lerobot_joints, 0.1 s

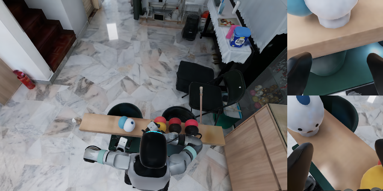R joints -60 -54 66 -39 82 28 -43, 265 17 895, 63 58 -52, 73 -68 13, 75. L joints -24 81 -98 -26 -40 -35 57, 195 168 804, 87 -17 -47, -26 -96 -13, 68. Camera -145 27 1869, 57 3 -82, 7 -100 1
{"right_j1.pos": -60.1, "right_j2.pos": -54.5, "right_j3.pos": 65.8, "right_j4.pos": -39.4, "right_j5.pos": 81.8, "right_j6.pos": 27.8, "right_j7.pos": -43.1, "right_grip.pos": 100, "left_j1.pos": -23.5, "left_j2.pos": 80.8, "left_j3.pos": -97.6, "left_j4.pos": -25.5, "left_j5.pos": -39.5, "left_j6.pos": -35.4, "left_j7.pos": 57.1, "left_grip.pos": 91}

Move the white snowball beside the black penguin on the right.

{"right_j1.pos": -56.4, "right_j2.pos": -50.7, "right_j3.pos": 67.0, "right_j4.pos": -38.2, "right_j5.pos": 74.6, "right_j6.pos": 26.6, "right_j7.pos": -43.0, "right_grip.pos": 100, "left_j1.pos": -23.3, "left_j2.pos": 81.7, "left_j3.pos": -98.2, "left_j4.pos": -25.6, "left_j5.pos": -39.3, "left_j6.pos": -35.2, "left_j7.pos": 56.2, "left_grip.pos": 91}
